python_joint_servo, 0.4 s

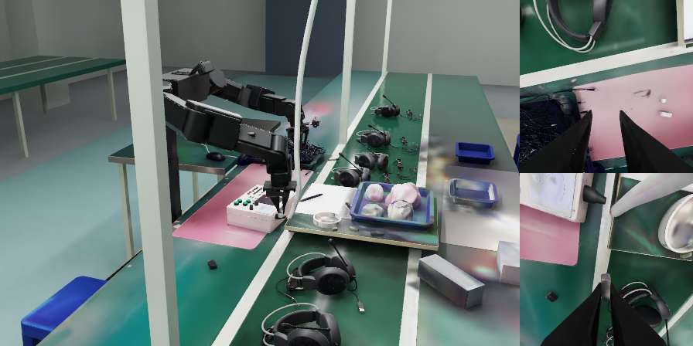R joints -89 42 109 -69 -42 64 32, 497 -291 136, 5 3 -100, 98 20 5, 12. L joints 30 -65 -39 114 66 28 -78, 380 354 158, 26 -5 -96, -17 -99 0, 40. Camera 954 -1725 812, -33 88 -34, 94 35 0
right.servo_j([-1.555, 0.727, 1.905, -1.206, -0.741, 1.111, 0.566])
right.gripper.move(0.012)
left.servo_j([0.524, -1.132, -0.683, 1.990, 1.152, 0.485, -1.361])
left.gripper.move(0.040)

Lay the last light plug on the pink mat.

right.servo_j([-1.565, 0.762, 1.934, -1.453, -0.959, 0.934, 0.794])
right.gripper.move(0.007)
